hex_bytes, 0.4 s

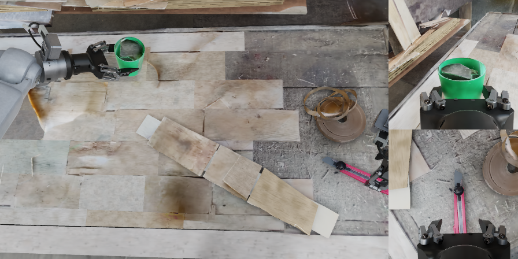R 362 795 165, 0 100 0, 51 0 86, 73. L -239 782 494, 75 54 38, 43 4 -90, 73. Camera 857, -7 94 33, 100 8 0

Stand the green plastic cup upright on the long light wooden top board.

8008008008008008002F175F7D67B3854ABF77C641
